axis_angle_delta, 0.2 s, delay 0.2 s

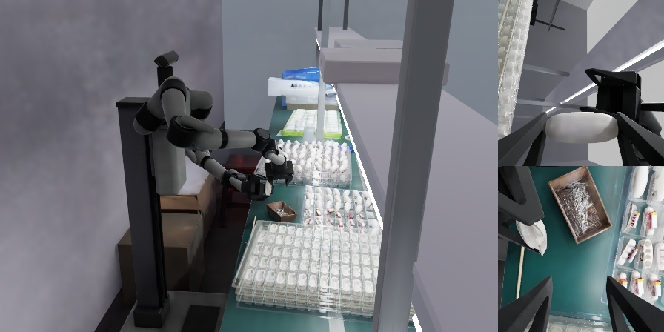R 438 -116 189, 3 43 -90, 99 12 10, 45. L 391 -72 155, 73 -62 28, 1 42 91, 58. Camera 496 -1753 859, -10 93 -34, 99 11 0

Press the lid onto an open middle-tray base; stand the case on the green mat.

right position: 1.7 3.5 -1.5; rotation: -0.43 -0.31 0.85 16.9; gripper: 4.6
left position: -1.1 5.6 1.5; rotation: 0.57 -0.80 -0.16 12.7; gripper: 5.3
